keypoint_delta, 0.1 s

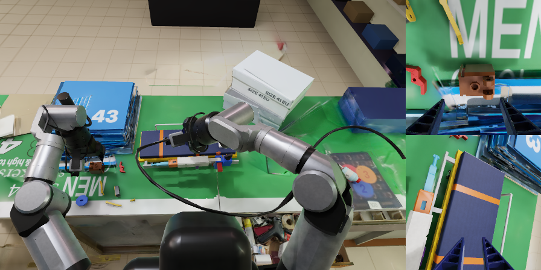R -48 700 492, -55 78 30, -30 -52 80, 22. L -405 840 472, 1 100 -4, -100 1 -6, 65. Camera 922, 3 81 59, 100 -4 0

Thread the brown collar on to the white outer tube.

R500500500499498504501503496 L496501500493498500502500503
